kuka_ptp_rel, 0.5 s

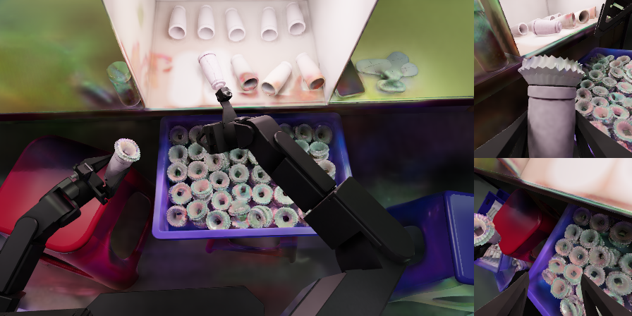R joints -47 43 54 -92 -87 -8 53, 502 -149 27, 33 63 -71, 47 -76 -45, 56. L joints 10 -22 -21 96 16 -25 -13, 457 74 -10, 70 -69 -16, -71 -68 -17, 47. Camera 107 -176 750, 42 -5 -91, -5 -100 3

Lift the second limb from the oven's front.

R: PTP_REL {A1 -6.21, A2 -2.13, A3 2.71, A4 1.35, A5 14.26, A6 -9.51, A7 -2.61}
R: GRIP(56.4)
L: PTP_REL {A1 6.69, A2 2.73, A3 4.41, A4 2.52, A5 8.81, A6 9.97, A7 -27.33}
L: GRIP(2.6)
